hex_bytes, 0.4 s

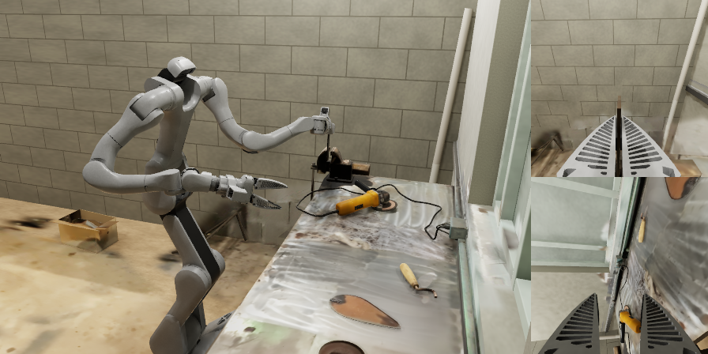R 57 657 1591, 95 26 17, -25 96 -9, 73. L 340 610 2430, 28 28 92, 95 1 -30, 6. Camera 911, 0 34 94, 100 0 0

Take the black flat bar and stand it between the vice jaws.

80080080080080080060D85880799C800800800FFF
